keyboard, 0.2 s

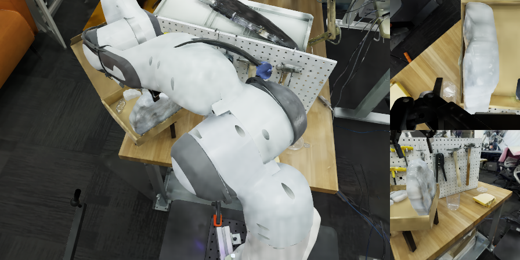R -153 739 595, 9 99 -9, -63 13 76, 87. Camera 1086, 0 85 52, 100 0 0

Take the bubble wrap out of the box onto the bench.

> d1 f12 s2
